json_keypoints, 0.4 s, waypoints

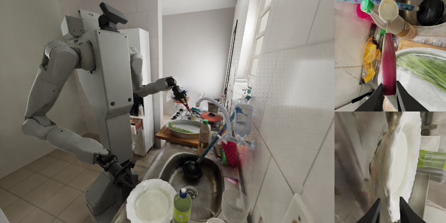R 444 -178 40, 90 13 -42, 42 5 91, 23. L 366 390 305, 70 -5 -71, -64 -48 -60, 16. Base. Head 24 58. Camera 883 -434 601, -61 72 -34, 76 65 0
{"right": {"points": [336.3, -193.4, 90.6, 435.1, -178.9, 20.8, 453.1, -176.5, 59.9]}, "left": {"points": [282.1, 396.2, 390.0, 354.8, 381.5, 294.0, 377.7, 398.5, 315.3]}, "base": [0.0, 0.0, 0.000], "head": [0.418, 1.020]}

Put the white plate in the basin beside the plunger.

{"right": {"points": [355.3, -189.0, 81.4, 454.1, -174.5, 11.3, 472.2, -172.2, 50.9]}, "left": {"points": [282.1, 396.2, 390.0, 359.8, 385.2, 298.7, 372.7, 394.7, 310.6]}, "head": [0.417, 1.021]}
